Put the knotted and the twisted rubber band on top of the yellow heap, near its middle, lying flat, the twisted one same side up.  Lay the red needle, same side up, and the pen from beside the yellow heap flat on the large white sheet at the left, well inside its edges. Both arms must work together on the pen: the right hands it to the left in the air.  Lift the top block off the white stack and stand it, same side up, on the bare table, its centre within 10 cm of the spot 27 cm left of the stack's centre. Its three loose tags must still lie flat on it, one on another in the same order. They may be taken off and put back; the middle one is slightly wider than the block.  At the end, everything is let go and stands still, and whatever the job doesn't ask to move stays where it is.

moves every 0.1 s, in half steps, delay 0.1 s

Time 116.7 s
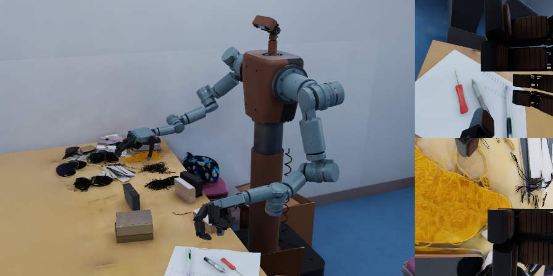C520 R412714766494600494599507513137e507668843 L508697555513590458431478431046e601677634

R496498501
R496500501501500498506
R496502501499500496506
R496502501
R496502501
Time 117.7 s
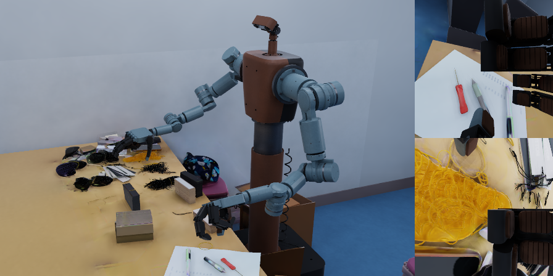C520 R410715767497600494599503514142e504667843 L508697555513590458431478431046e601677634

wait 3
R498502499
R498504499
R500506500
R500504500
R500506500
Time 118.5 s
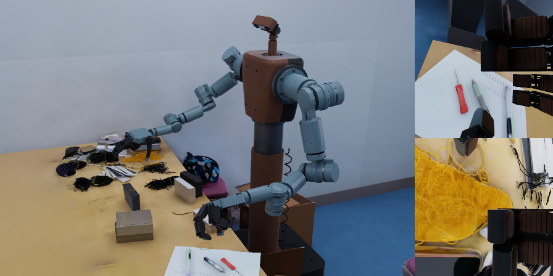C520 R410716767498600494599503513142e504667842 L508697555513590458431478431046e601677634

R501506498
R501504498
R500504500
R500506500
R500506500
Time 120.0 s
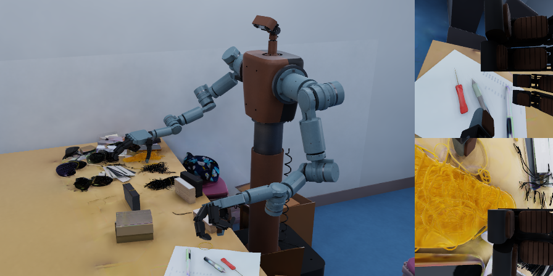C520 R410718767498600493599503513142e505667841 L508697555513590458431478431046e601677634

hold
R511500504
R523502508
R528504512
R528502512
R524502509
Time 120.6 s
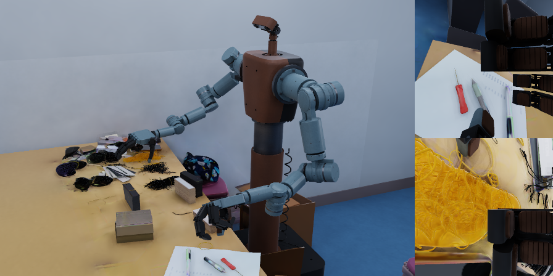C520 R415718768497600494599504513140e509669844 L508697555513590458431478431046e601677634

R525504507
R525504507
R523502506
R521502506
R519502505
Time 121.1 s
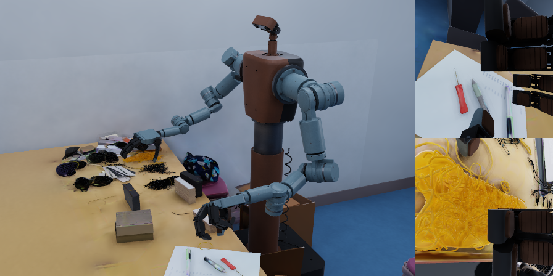C520 R421718770497600493599504514140e514670847 L508697555513590458431478431046e601677634

R518502504
R514500503
R512500502
R512502502
R512502502
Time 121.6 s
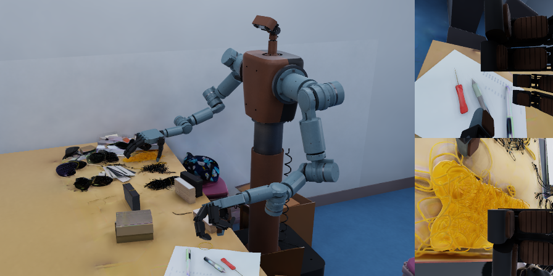C520 R424718771497600493599504513140e518671849 L508697555513590458431478431046e601677634

R509502503
R509502503
R509500503
R510500502
R508502501
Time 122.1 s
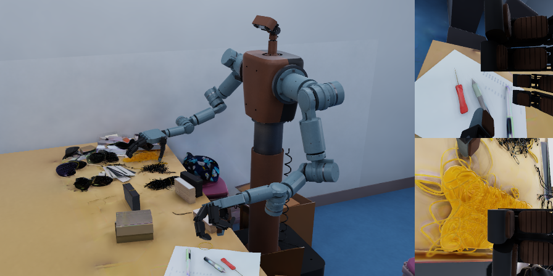C520 R427718771497600493599504513140e520672850 L508697555513590458431478431046e601677634

R506502502
R506500502
R506500502
R506502502
R504502501
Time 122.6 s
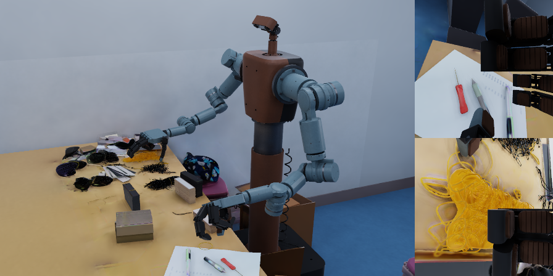C520 R428718772497600493599504513140e521672851 L508697555513590458431478431046e601677634

R504500499
R506500502
R506502502
R504502501
R504500499
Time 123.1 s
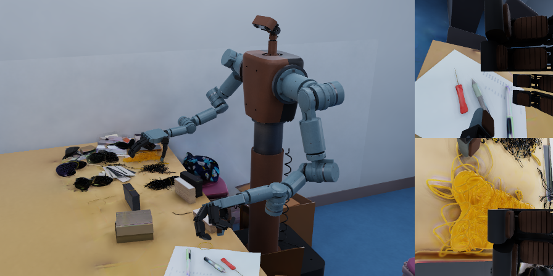C520 R429718772497600493599504513139e522672851 L508697555513590458431478431046e601677634

R506500502
R506500502
hold
hold
hold
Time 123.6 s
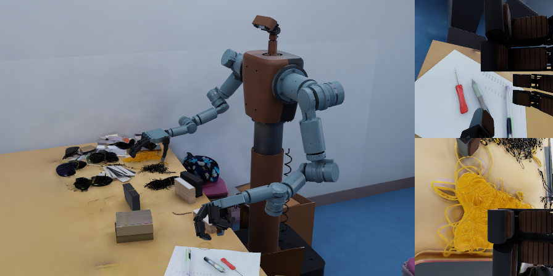C520 R430718772497600493599504513140e524672852 L508697555513590458431478431046e601677634

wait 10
R511500498
R523500496
R529500496
R529500496
R527500495
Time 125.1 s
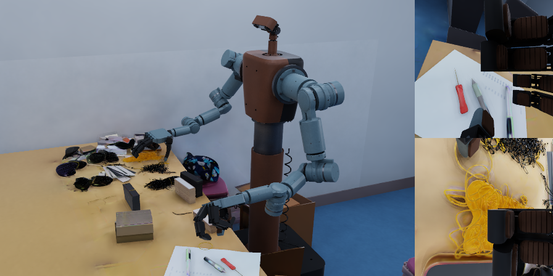C520 R435718772497600494599504513140e528673852 L508697555513590458431478431046e601677634

R517500495
R513500488
R515500482
R516500480
R515500482
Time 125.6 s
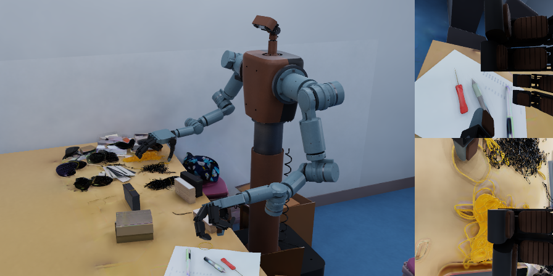C520 R439718769497600494599504513139e532674850 L508697555513590458431478431046e601677634

R514500484
R512498485
R509498488
R506500489
R506500489
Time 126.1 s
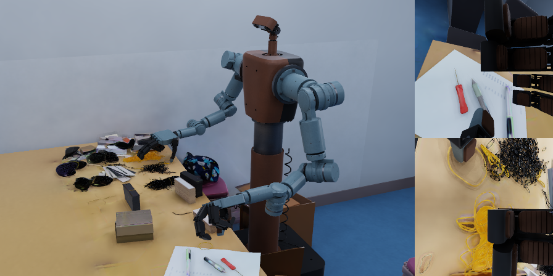C520 R442718766497600494599504513140e534676847 L508697555513590458431478431046e601677634

R507500488
R506500489
R506498489
R505500491
R505500491
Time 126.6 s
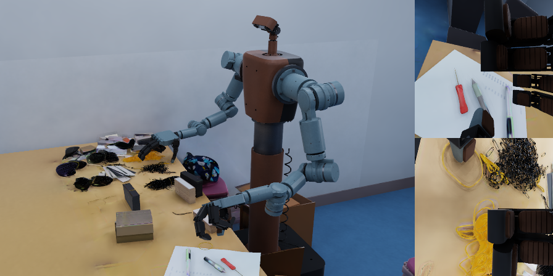C520 R443718763497600494599504513140e536676845 L508697555513590458431478431046e601677634

R505500493
R505500493
R502498494
R502498494
R502500494
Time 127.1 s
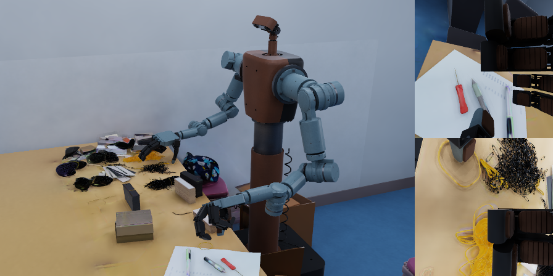C520 R444718762497600494599504513141e536677844 L508697555513590458431478431046e601677634

R504500495
R504500495
R501500496
R501500496
R504500495
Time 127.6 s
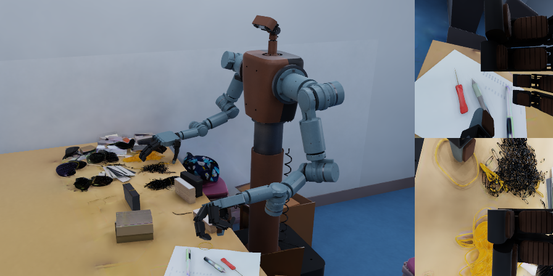C520 R445718761497600494599504513140e537677843 L508697555513590458431478431046e601677634

R502500494
R502500494
R501498496
R503498497
hold
